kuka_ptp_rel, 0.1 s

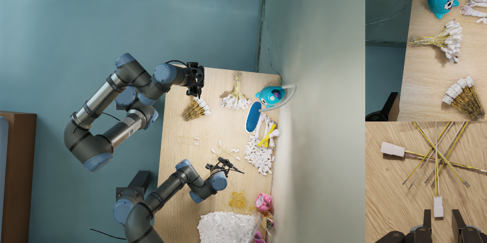R joints -54 -106 -118 -42 92 -23, 490 -101 57, 4 6 -100, 85 -52 0, 23. L joints -46 -54 -110 -85 70 40, 377 357 433, 49 -2 -87, -1 -100 1, 87. Camera 295 218 1995, 0 -3 -100, 100 1 0

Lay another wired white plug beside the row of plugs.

R: PTP_REL {A1 -0.19, A2 -0.41, A3 -0.77, A4 1.88, A5 0.32, A6 -1.05}
R: GRIP(22.4)
